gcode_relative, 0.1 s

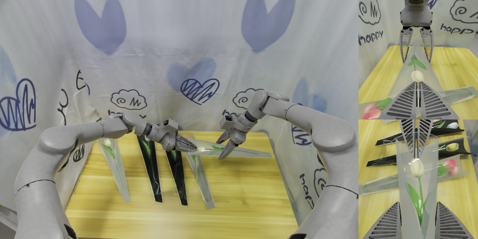R 588 -175 110, -3 41 -91, 100 5 -1, 80. L 577 -49 131, 3 -84 -55, -100 -4 1, 6. Camera -51 -7 937, 71 3 -70, 4 -100 -1

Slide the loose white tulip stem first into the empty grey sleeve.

T1 G91 G1 X0.0 Y0.0 Z0.0 A0.0 B0.0 C0.0 S74.2
T2 G91 G1 X-1.2 Y14.9 Z4.9 A0.1 B0.1 C0.0 S5.2
